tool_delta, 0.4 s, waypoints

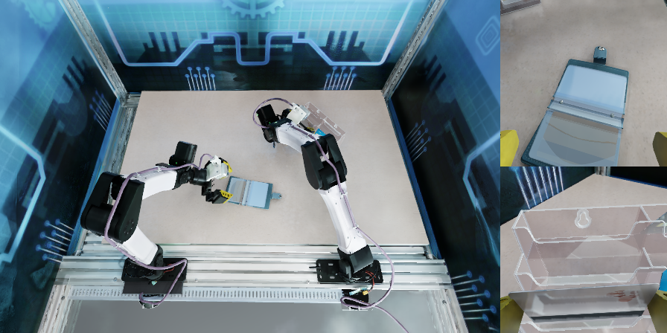R 201 885 704, 74 36 56, 60 1 -80, 85. L -80 866 433, 86 51 5, 7 -1 -100, 93. Camera 953, -1 87 50, 100 1 0

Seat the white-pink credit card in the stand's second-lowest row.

R498499502500500501489 L500500500500500500501
